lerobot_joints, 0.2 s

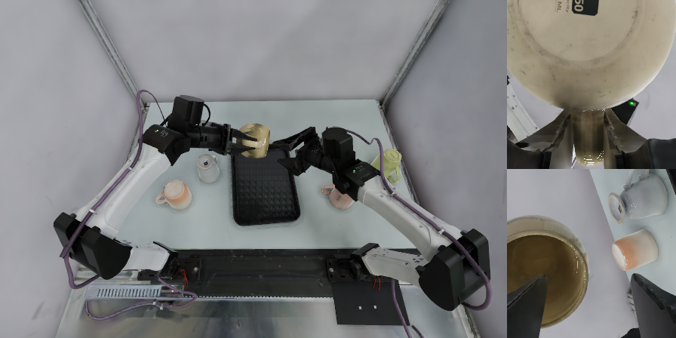R joints 29 69 51 -7 -14 87, 302 -52 246, 66 63 -41, -33 -25 -91, 62. L joints -26 80 79 -40 35 -100, 282 35 318, 32 -80 -52, 70 -17 69, 17. Camera -119 12 854, 51 2 -86, 1 -100 -2
{"right_j1.pos": 29.1, "right_j2.pos": 69.3, "right_j3.pos": 51.1, "right_j4.pos": -7.2, "right_j5.pos": -13.8, "right_j6.pos": 87.2, "right_grip.pos": 72, "left_j1.pos": -25.6, "left_j2.pos": 80.2, "left_j3.pos": 79.1, "left_j4.pos": -39.6, "left_j5.pos": 35.3, "left_j6.pos": -99.6, "left_grip.pos": 20}

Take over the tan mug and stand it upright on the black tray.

{"right_j1.pos": 32.1, "right_j2.pos": 74.5, "right_j3.pos": 53.9, "right_j4.pos": -3.0, "right_j5.pos": -13.2, "right_j6.pos": 86.9, "right_grip.pos": 72, "left_j1.pos": -25.5, "left_j2.pos": 80.1, "left_j3.pos": 79.3, "left_j4.pos": -40.0, "left_j5.pos": 34.9, "left_j6.pos": -99.6, "left_grip.pos": 0}
